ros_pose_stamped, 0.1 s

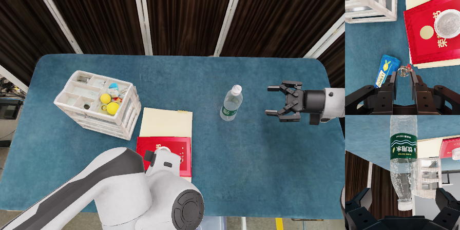R 545 -359 194, 23 88 -40, -96 27 3, 85. L 299 70 182, 25 38 -89, -19 -88 -43, 17. Camera 243 -28 859, 35 0 -94, -1 -100 0
right_pose: {position: {x: 0.5446, y: -0.3594, z: 0.1939}, orientation: {x: -0.501, y: 0.671, z: 0.340, w: 0.427}}
right_gripper: {position: 0.0850}
left_pose: {position: {x: 0.2991, y: 0.0700, z: 0.1820}, orientation: {x: -0.964, y: 0.120, z: -0.104, w: 0.211}}
left_gripper: {position: 0.0174}

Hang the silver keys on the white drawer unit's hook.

right_pose: {position: {x: 0.5445, y: -0.3593, z: 0.1939}, orientation: {x: -0.501, y: 0.671, z: 0.340, w: 0.427}}
left_pose: {position: {x: 0.3252, y: 0.1242, z: 0.2063}, orientation: {x: -0.931, y: 0.210, z: -0.099, w: 0.280}}
left_gripper: {position: 0.0001}
